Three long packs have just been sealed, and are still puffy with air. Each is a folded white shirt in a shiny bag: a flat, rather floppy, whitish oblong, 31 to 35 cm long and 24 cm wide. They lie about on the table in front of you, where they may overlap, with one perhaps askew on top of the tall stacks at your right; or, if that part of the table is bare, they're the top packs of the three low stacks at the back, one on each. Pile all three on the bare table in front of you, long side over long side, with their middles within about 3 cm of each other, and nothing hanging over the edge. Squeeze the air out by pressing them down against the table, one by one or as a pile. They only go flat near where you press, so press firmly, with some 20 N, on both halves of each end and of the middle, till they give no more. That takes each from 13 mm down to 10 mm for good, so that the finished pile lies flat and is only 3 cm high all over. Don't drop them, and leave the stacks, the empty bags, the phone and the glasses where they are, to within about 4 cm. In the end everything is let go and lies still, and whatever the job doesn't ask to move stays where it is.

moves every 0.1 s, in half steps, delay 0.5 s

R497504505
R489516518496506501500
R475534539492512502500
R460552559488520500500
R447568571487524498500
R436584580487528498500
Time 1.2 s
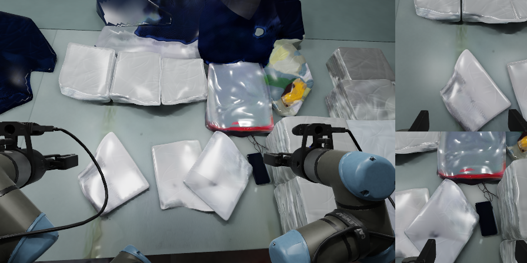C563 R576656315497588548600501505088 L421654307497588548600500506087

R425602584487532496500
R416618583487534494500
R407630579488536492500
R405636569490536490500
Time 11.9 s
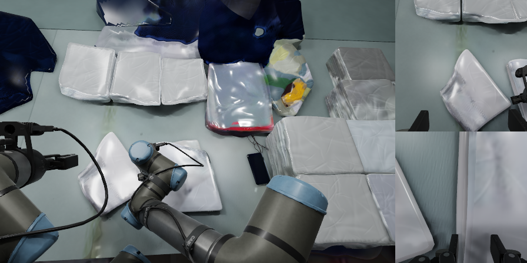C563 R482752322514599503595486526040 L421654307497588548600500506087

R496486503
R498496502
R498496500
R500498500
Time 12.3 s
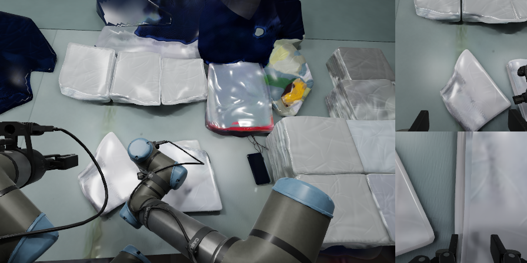C563 R482747322514599503595486526040 L421654307497588548600500506087

hold
R483498507499496504500
R443496529492484512500
R391492560486468521500
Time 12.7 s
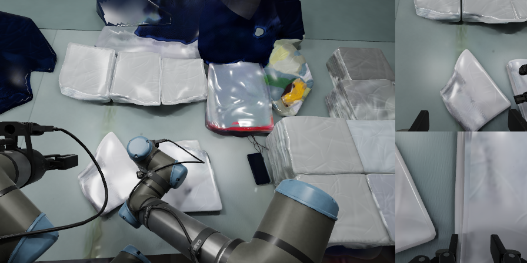C563 R482744322514599503595486526040 L421654307497588548600500506087

R359492582481456528500
R355494591484452532500
R375496583488458531500
R416498559494470522500
R463500528498486511500
R491502508
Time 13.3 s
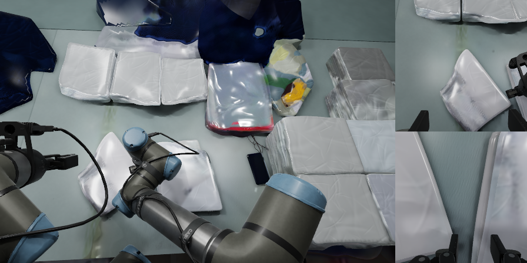C563 R469743328505600499592496539040 L421654307497588548600500506087

hold
hold
hold
R500514500500500500535
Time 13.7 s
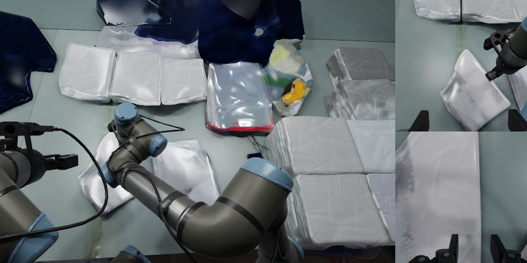C563 R449742341490599492580513559040 L421654307497588548600500506087

R500526500500500500535
R500536500500500500535
R500534500500500500523
R500536500498500500510
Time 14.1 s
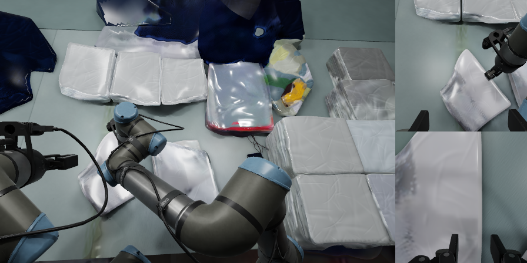C563 R449742342489599492579514560040 L421654307497588548600500506087

R500536500
R500536500
R502528500
R502522500
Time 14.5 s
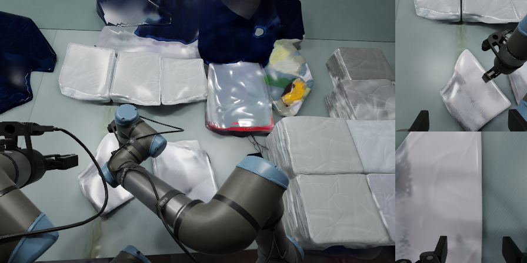C563 R449746342489599492579514560070 L421654307497588548600500506087

R502518500
R500518500
R500518500
R500512500500500500460
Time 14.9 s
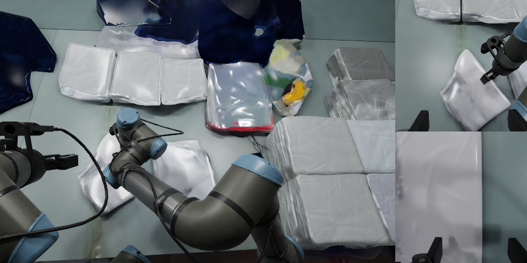C563 R449752342489599491579514559075 L421654307497588548600500506087

R500508498500500500460
R500504498500500500460
R500502500500500498460
R500502500500500498460
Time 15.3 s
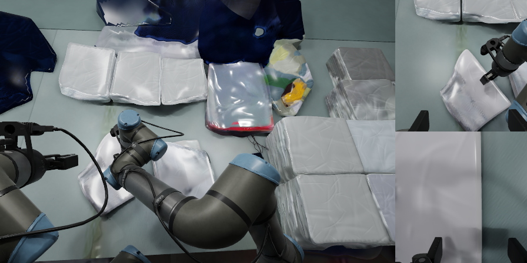C563 R449755342489599491579514559075 L421654307497588548600500506087

R500502500500500500466
R500500498500500500475
R500500498500500500490
R500498500500500500490
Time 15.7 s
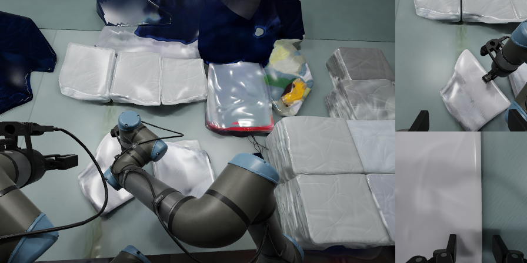C563 R449756342488599491579514559039 L421654307497588548600500506087

R498498502502500500491
hold
hold
hold
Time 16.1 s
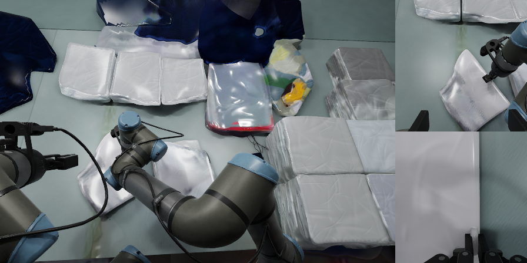C563 R449756342489599491579514559010 L421654307497588548600500506087

hold
R500486500
R500476500
R500466500
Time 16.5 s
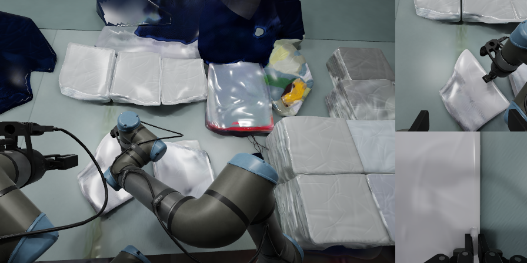C563 R449756342489599492579513559009 L421654307497588548600500506087

R500466500
R500466500
R500466500
R500476500
R500476500
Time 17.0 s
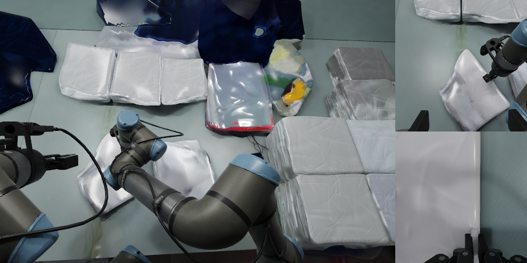C563 R449754342489599492579513559009 L421654307497588548600500506087

R500474500
R500466500
R500466500
R500466500
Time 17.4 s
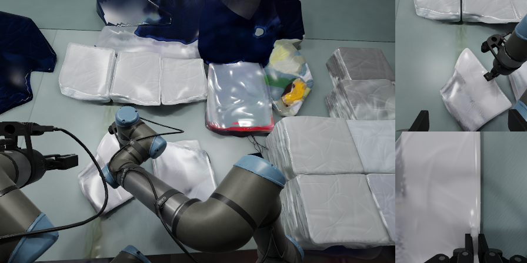C563 R449748342489599492579513559009 L421654307497588548600500506087

R498466500
R498474500
R498488500
hold
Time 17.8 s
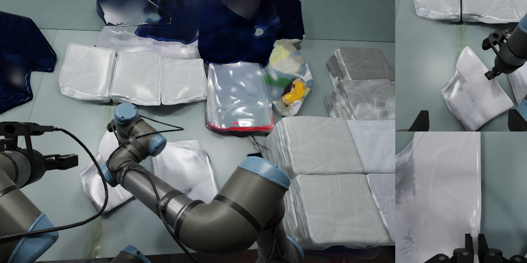C563 R449743342489599492579513559009 L421654307497588548600500506087

hold
hold
R523496504500504500491
R582488511500512500491
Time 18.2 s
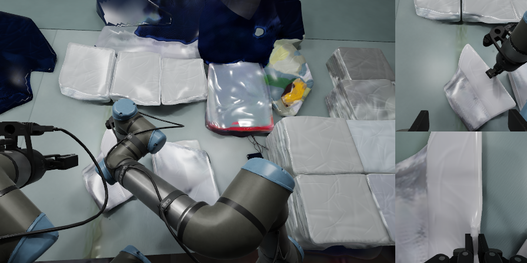C563 R449738342489599492579513559009 L421654307497588548600500506087

R665478513500524500491
R737472503500532500491
R775476481500538500491
R781486456500540502491
R757498436500540502491
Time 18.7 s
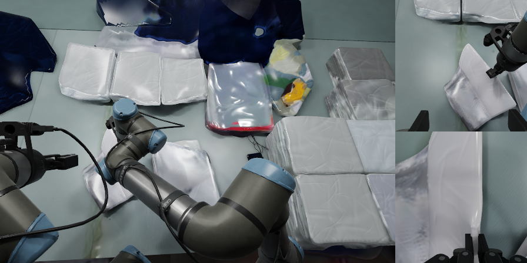C563 R451737342489599492580513558009 L421654307497588548600500506087

R705506432500532500491
R633508448500522500491
R561506476500510500491
R517502495
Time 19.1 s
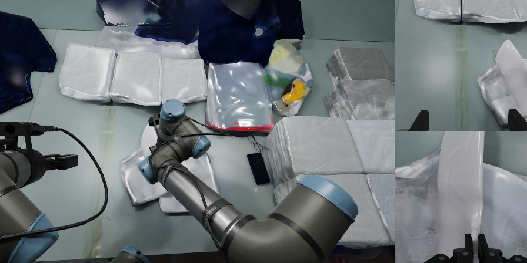C563 R492733341488599494590514542009 L421654307497588548600500506087

hold
hold
hold
R506512501
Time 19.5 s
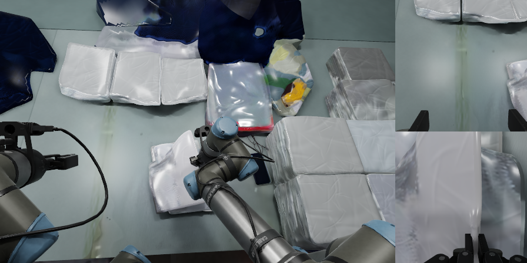C563 R525733331486599497596514525009 L421654307497588548600500506087

R513522504
R517530505
R519530502
R517530503
R519530502
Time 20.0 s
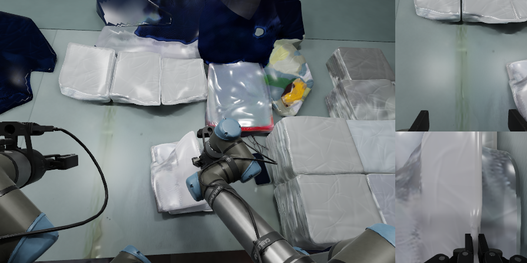C563 R526734331486599497596514524009 L421654307497588548600500506087

R517530505
R513520502
R511520502
R510522500
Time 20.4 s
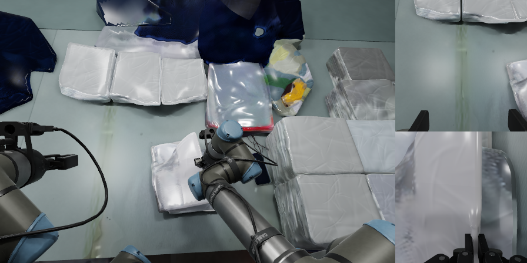C563 R529738332486599497596514524009 L421654307497588548600500506087

R513528502
R508524500
R506522501
R502520500
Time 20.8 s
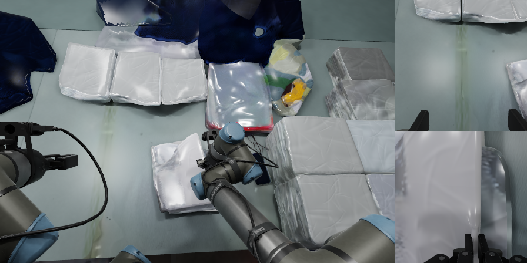C563 R532742332486599497596514524009 L421654307497588548600500506087

R502514500
R502508498500500500531
R502502498500500500531
R502502498500500498531
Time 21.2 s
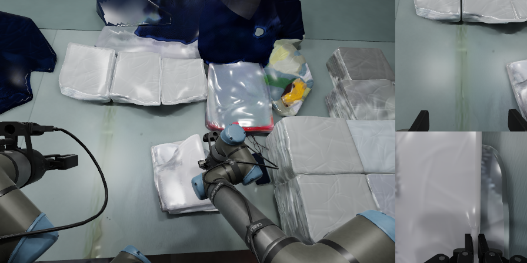C563 R533746333486599497596514524009 L421654307497588548600500506087

R500500500500500500520
R500500500500500500508
hold
hold
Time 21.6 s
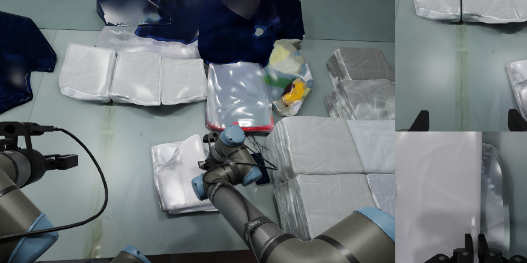C563 R534748333486599497596514524014 L421654307497588548600500506087

hold
hold
hold
hold
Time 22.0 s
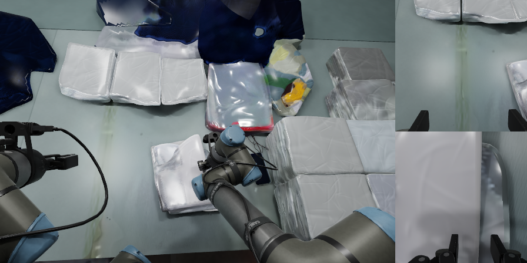C563 R534748333486599497596514524040 L421654307497588548600500506087

hold
R500488500
R500476500
R498466502
R498464502
R498464502
R498474502
R498488502
hold
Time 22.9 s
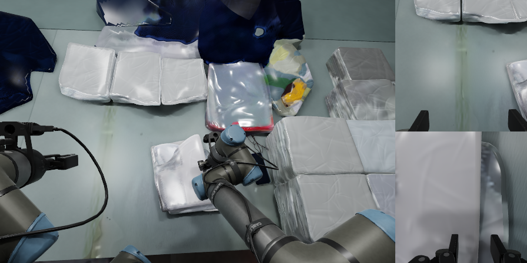C563 R534746332486599496596514524040 L421654307497588548600500506087

hold
R498508500500500500535
R498518498500502500535
R498526498500502500535
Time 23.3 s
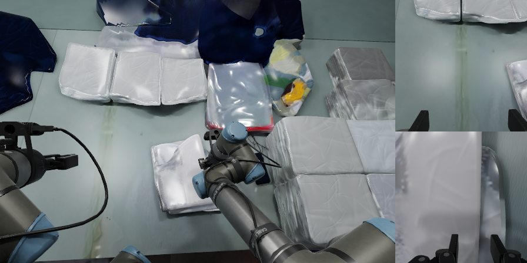C563 R534741332486599496596514524040 L421654307497588548600500506087

R497526496500502500523
R498522498500502500510
R497520496
R498512498
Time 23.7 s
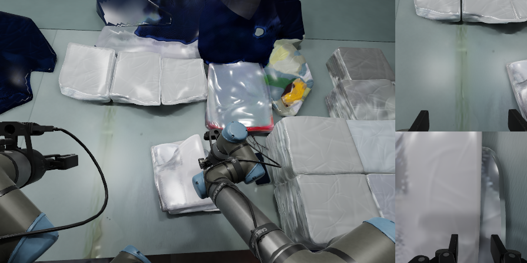C563 R534742332486599497596514524046 L421654307497588548600500506087

R498512498
R500512500
R500516500
R500514500
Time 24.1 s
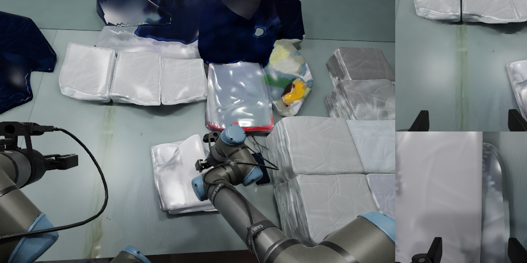C563 R533746332486599497596514522075 L421654307497588548600500506087

R500510500
R500506500500500500460
R500502500500500500460
R500502500500500500460
